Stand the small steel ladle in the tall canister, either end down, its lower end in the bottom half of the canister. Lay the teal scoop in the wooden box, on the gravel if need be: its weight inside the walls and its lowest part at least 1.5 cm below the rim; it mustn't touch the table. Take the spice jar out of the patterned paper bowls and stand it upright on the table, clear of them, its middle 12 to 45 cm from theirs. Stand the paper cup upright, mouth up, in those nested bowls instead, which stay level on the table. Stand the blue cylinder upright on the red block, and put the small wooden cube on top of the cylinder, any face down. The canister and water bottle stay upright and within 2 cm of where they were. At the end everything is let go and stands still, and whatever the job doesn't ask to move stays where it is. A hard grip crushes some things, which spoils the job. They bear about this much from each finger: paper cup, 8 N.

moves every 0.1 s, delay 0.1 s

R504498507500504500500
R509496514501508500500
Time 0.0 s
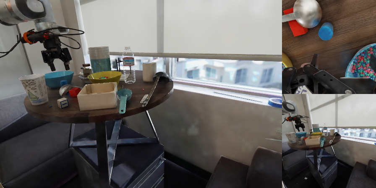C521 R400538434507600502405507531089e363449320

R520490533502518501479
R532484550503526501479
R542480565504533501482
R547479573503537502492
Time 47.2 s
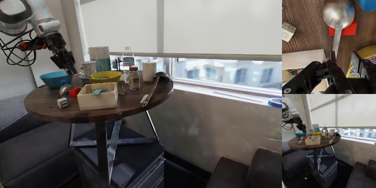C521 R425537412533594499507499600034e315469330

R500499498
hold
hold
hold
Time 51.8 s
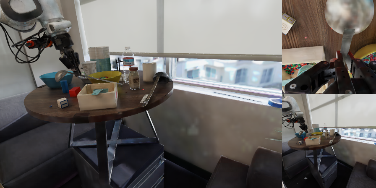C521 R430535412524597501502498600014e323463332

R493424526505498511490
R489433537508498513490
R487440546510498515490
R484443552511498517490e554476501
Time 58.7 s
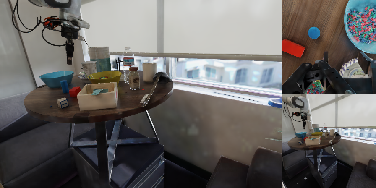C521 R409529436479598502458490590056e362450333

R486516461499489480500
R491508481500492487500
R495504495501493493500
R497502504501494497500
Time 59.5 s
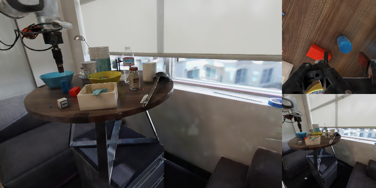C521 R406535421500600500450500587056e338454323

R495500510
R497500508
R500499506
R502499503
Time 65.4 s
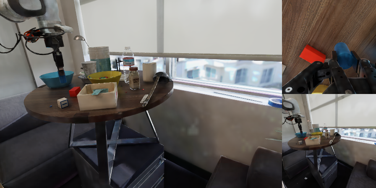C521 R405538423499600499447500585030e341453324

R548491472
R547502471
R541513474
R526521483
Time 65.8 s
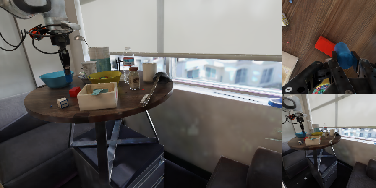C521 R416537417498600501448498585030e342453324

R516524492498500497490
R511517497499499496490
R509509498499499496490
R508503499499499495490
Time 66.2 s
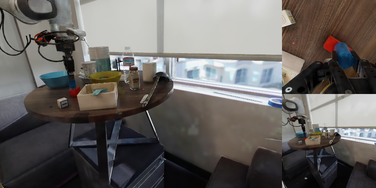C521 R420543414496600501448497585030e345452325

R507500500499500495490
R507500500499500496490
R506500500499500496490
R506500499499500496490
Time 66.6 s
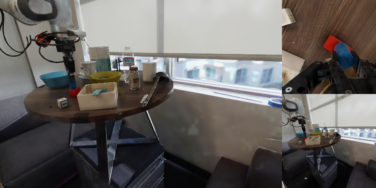C521 R420543414497600501447498585030e345452325

R505500499499500497490
R504500498
R502500498
R501499498
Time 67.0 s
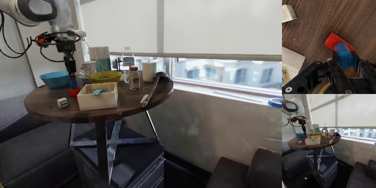C521 R421543414499600500446500584030e345452325

hold
hold
hold
hold
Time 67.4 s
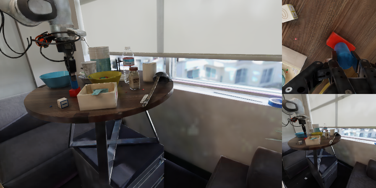C521 R422543414500600500447500585030e344452325

hold
hold
hold
R499501501500501501527
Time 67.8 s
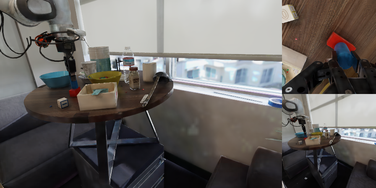C521 R422543414500600500447500585030e344452325

R499501501500501500527
R499501501500500500527
R499501501500500500519
R500492501500500501511
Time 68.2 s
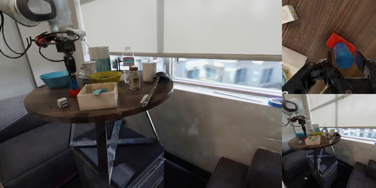C521 R422543414500600500447500585051e344452325

R500483500
R500469497500499501500
R500457494
R500462476500493501500
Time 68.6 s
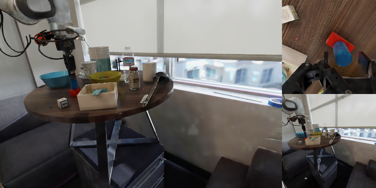C521 R422540414501600500447500585057e343453325

R500472459500487501500
R499494439499480501500
R497512427499476501500
R494523426500476501500
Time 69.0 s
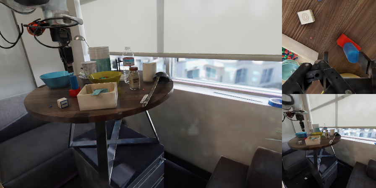C521 R423533404500600500440500580057e337454321

R492527431500477500500
R492521448501481500500
R494515464502485499500e483512472
R496508481502489498500
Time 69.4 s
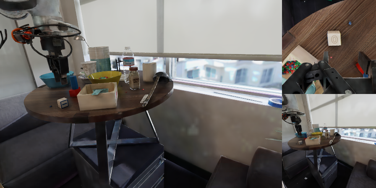C521 R423540385499600498427500568057e330458313

R498504491502492499500
R499502497502494499500
R500501500502495500500
R501500500501495500500
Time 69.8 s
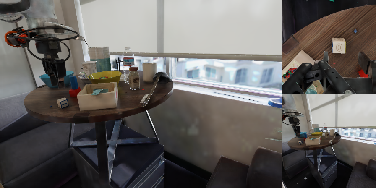C521 R422541381500600499424501565057e327460310

R501500500501495500500
R501500501501496500500
R500501501
hold
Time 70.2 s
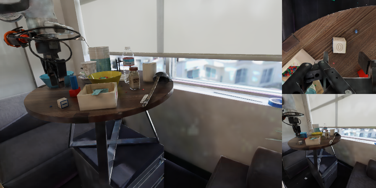C521 R422541381500600499422501563057e327460309

hold
hold
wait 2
R501512501500501500500
R502525502500502500500
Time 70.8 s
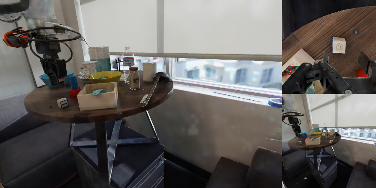C521 R422542381500600500421500562057e328460308

R501538502500503500500
R499546502500503501500
R498542503500503501500
R496535505500504502500
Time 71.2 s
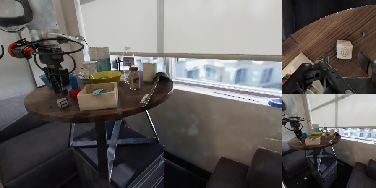C521 R423551380501600499422502562057e329459309

R496525506501504501500
R496518507501504501500
R496511507501503501500
R496506507501503501500
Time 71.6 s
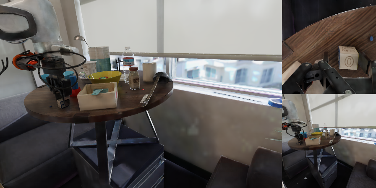C521 R423559380501600499422502562057e332457311

R496502507501503501460
R496500507501504501460
R496499507501504501460
R497498505501503501460
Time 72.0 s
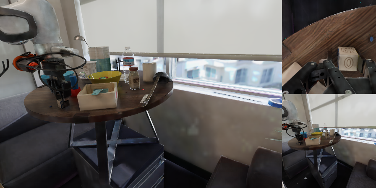C521 R423559380501600499422501562040e332457311

R498497504501503501466
R498496504501503501471
R498489504501503501471
R498481504501503501471
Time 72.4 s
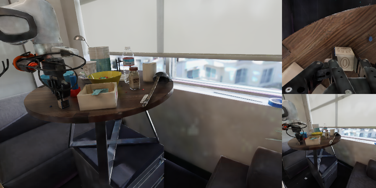C521 R423559381501600499422501563030e332457311

R498467503
R496455501500503501490
R496456499500503501490
R497461497499503501490
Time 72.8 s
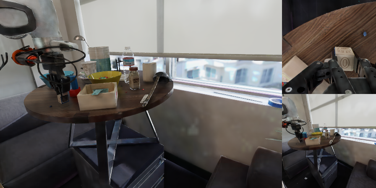C521 R423553382501600501422500563030e331458310

R497474495499503501490
R498484494498503501490
R499491493498503501490
R499493493498503501490
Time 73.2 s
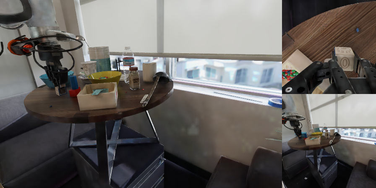C521 R422547383501600502422500563030e329459309

R499493494498503501490
R499493494498503501490
R500493495498502501490
R501494496
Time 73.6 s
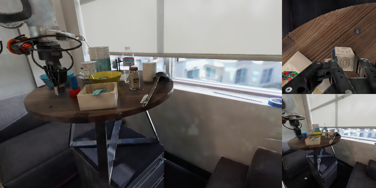C521 R422546382500600501423500564030e328459309

R501496498
hold
hold
hold
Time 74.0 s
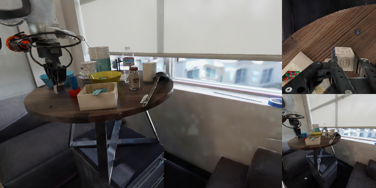C521 R422545381500600500424500564030e328459309

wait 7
R500496507
R500491514
R499478533
R499466550
R499458565
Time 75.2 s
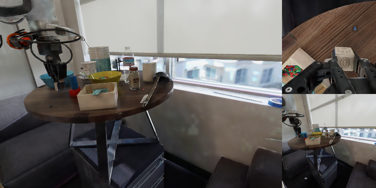C521 R422541385501600500423501564030e329459310

R500455574
R501469573
R503484569500501503490
R504506551499501503490
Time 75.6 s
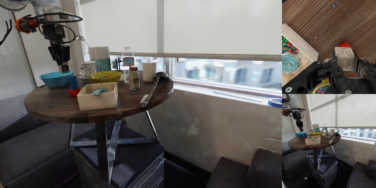C521 R421529403503600501423502564030e336455315

R505522536499501503490
R505526522
R506526514
R505517509
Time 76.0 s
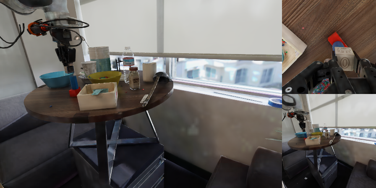C521 R420533413500600499424500564030e345452321

R504510506
R503506504
R503504504
R503504503
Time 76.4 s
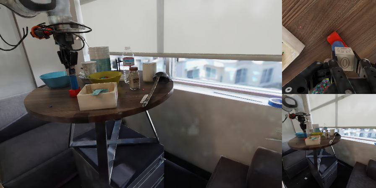C521 R421536414498600499424500564030e347451322

R503504503
R502504502
R501504501
R501502500
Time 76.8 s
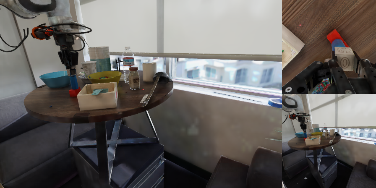C521 R421536415500600500424500565030e347451322

hold
hold
hold
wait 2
R499500500500499500527
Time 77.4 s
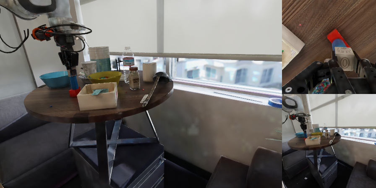C521 R422537415500600500424500565030e347451322

R499500500500499500527
R499500500500499500527
R499501500500499500519
R499493500500499500510
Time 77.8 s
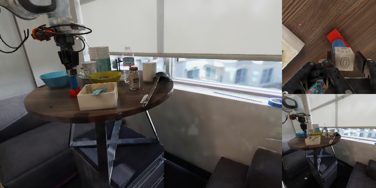C521 R422537415500600500424500565051e347451322

R500485500
R499468498
R497453496
R493445488
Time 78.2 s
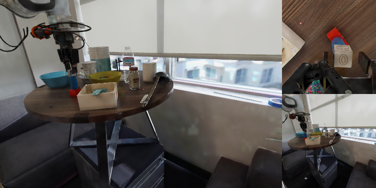C521 R422534415501600500424501565057e346452322

R489443482
R489455482
R489467484
R491481489499498503500
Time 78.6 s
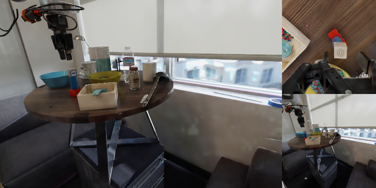C521 R420520412503600500425502566057e342453319

R494490493499498503500
R496494496500498504500
R497496497500498504500
R497496497500498504500
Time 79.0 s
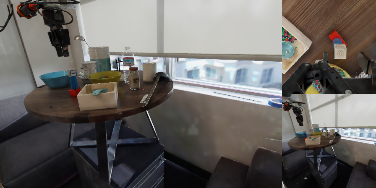C521 R419517410503600500425503566057e340454318

R496496497500497504500
R496496499500497503500
R497496501501498503500
R497498503
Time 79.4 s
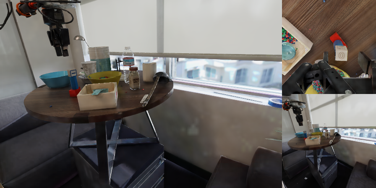C521 R419516408502600499424502565057e340453318

R497500504
R498501504
R499502503
hold
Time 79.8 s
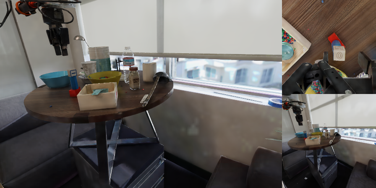C521 R418516409500600500423500564057e340453318

hold
hold
hold
hold
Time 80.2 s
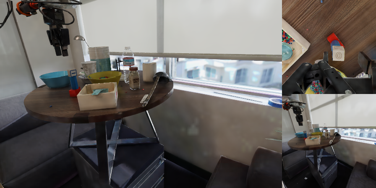C521 R418516409499600500423499564057e341453318

hold
hold
hold
hold
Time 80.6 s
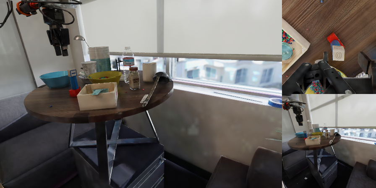C521 R418516409499600500423499564057e341453318

hold
hold
hold
hold
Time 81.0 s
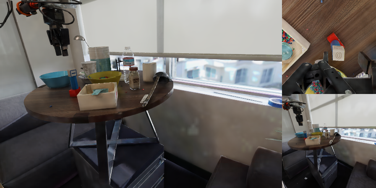C521 R418516409499600500423499564057e341453318

hold
hold
hold
hold
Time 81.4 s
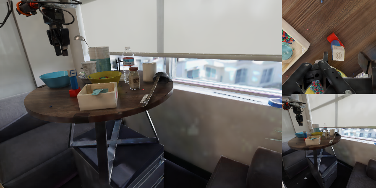C521 R418516409499600500423499564057e341453318

done
